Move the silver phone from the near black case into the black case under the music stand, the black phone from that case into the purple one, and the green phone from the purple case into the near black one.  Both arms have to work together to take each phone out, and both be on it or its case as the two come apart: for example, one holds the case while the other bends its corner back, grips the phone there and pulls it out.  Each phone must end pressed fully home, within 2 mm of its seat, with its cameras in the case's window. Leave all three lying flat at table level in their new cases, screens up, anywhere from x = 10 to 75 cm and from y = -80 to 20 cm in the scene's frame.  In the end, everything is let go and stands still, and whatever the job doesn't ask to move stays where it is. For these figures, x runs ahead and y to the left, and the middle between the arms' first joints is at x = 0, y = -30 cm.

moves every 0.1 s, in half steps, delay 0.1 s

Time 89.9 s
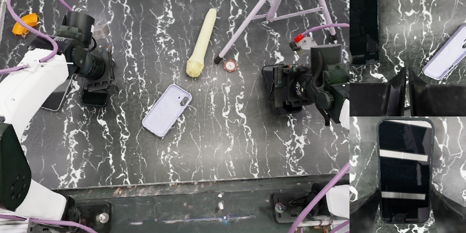C572 R568691326483583552598508520075 L459686327531591527594467506002

R463472474499458520490 L574468460494482456500
R461470472499456522490 L580466456494480454500
R457464474499452524490 L582464456494480450500
R459460482503458524490 L572468459494482456500
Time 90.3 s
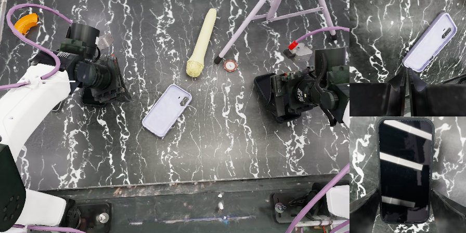C572 R566692320469585542592515536075 L468684320543586527587452515002

R457456482503456526490 L576462458494482452500
R453450484503454526490 L582460460494480450500
R456450490503458524490 L572466463494482456500
R455452486501456526490 L576462460492482452500
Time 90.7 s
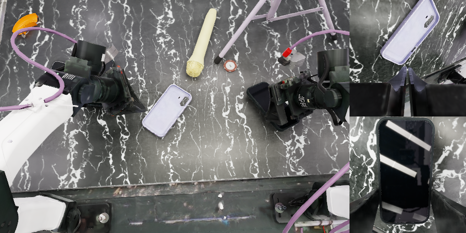C572 R562691315457584532583522551076 L478683312555579527576440523002

R455458476497454528490 L580456464492480450500
R459462476497460528490 L568462467494482454500
R455460472497456530490 L574458462494482452500
R453458470494454532490 L578454464495480448500
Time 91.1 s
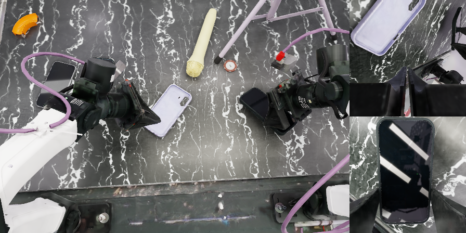C572 R559690311448583520572529563076 L487681306564571530563429531002

R457458478497460530490 L566458469494484456500
R453456472494456532490 L568456469494484454500
R450454464492452534490 L567450475496480452500
R446470459490450534490 L574454466494478450500
